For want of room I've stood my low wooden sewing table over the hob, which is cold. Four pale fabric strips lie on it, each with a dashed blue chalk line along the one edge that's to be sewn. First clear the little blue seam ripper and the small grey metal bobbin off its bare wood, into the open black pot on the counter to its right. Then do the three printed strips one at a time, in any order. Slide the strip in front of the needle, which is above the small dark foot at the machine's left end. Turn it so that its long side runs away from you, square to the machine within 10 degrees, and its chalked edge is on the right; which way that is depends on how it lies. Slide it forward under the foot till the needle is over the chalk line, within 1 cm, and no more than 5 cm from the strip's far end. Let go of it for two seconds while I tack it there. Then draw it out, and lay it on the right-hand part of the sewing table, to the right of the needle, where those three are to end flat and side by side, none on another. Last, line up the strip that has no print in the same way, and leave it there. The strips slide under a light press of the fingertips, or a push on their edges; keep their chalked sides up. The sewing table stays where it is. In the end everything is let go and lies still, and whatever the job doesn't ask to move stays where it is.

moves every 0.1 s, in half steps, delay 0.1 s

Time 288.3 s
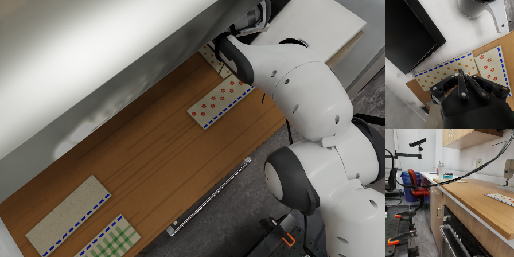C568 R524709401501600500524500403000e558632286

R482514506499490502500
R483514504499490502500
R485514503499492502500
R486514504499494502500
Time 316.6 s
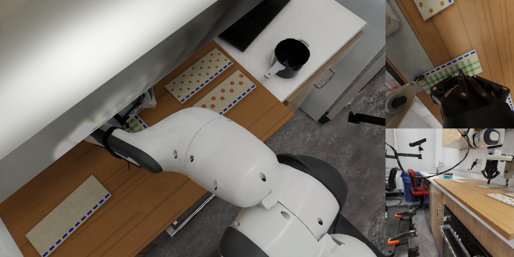C568 R449711342502600499527498404000e532618261

hold
hold
R500510500
R500522500
R499538502
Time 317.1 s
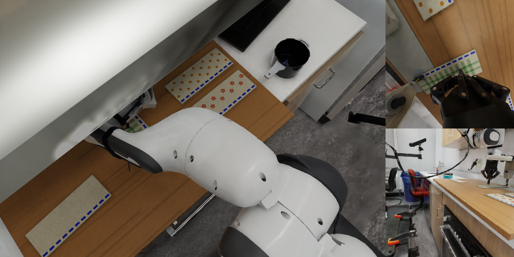C568 R449712342502600498527498404000e532618261

R497550503
R495556506
R492556509
R492550509
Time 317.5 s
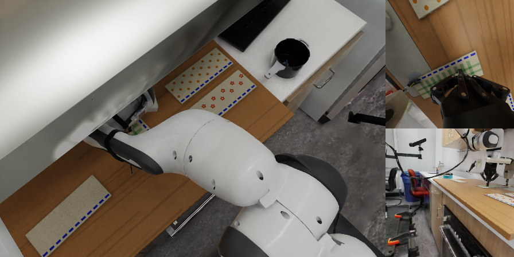C568 R450715341502600498527497404000e532618261

R492550509
R492548509
R494546508
R496546502
R500544497502502501500
R508544481502506501500
R517542464502510501500
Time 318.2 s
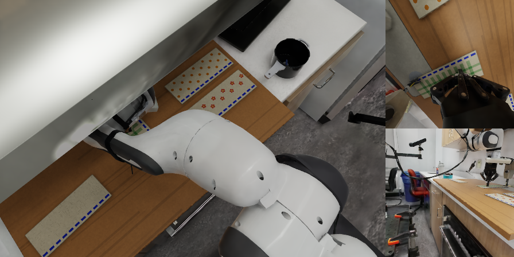C568 R449715341501600499527498404000e532617261

R532542440500518500500
R545540415497526497500
R555540397497534495500
R560542386495540493500
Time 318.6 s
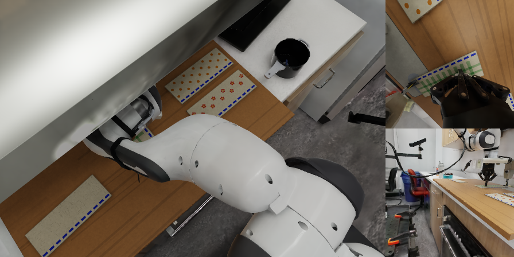C568 R452715337499600501521501402000e535612257

R560540386497546495500
R560534388497552495500
R566544378497572495500e531442435
R570542363500584494500e537436424
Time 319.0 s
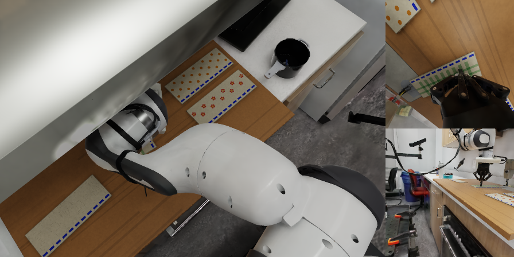C568 R455715329499600500508500400000e538606252

R563540381498560493500
R557540401495552493500
R550540425497552495500
R547538432497558495500
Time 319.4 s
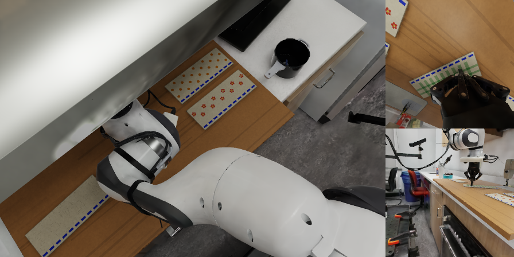C568 R461715314499600500477500403000e544598244

R545538431497558495500
R545540428497560495500
R544536430497560495500
R544534432497560495500
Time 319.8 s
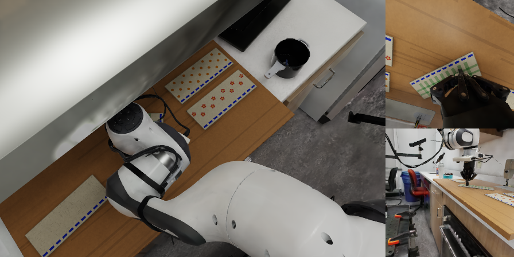C568 R466715307499600500452499412000e548594239

R544538435497560495500
R544538438497560495500
R545534441497560495500
R545534446497560495500
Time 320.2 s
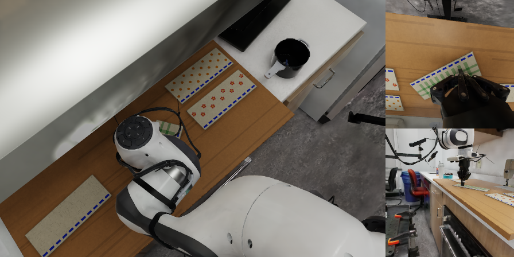C568 R471715300498600500429499430000e553591234

R548532452498560493500
R552530460498560493500
R557532467498560493500
R568534479500560494500
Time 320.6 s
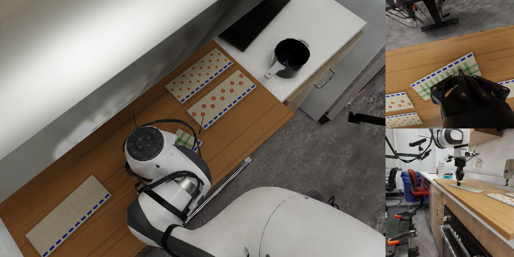C568 R476715294498600499412498453000e557589231

R576534488500558494500
R589534507498548493500
R597532521498538493500
R601528538499526492500
